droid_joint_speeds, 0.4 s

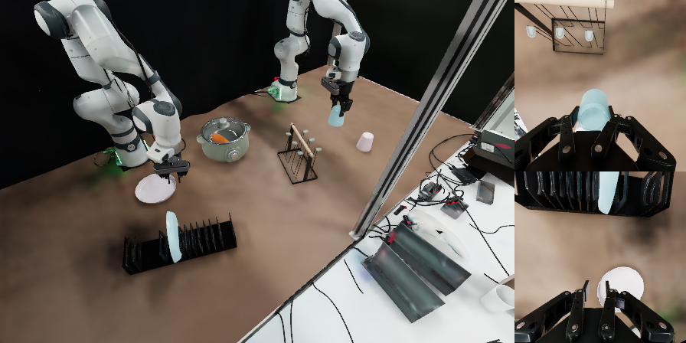R joints -3 -8 18 -152 -6 138 38, 383 -452 125, -7 -13 -99, -32 -93 15, 36. L joints 4 4 -23 -121 3 126 86, 533 373 226, 1 1 -100, -96 28 -1, 63. Camera 1164 -592 913, -56 41 -72, 59 80 0

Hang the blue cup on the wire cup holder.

[0.16, 0.51, 0.32, 0.21, -0.50, -0.44, 0.90, 0.58, -0.26, 0.16, -0.18, 0.30, 0.11, -0.16, -0.37, 0.73]
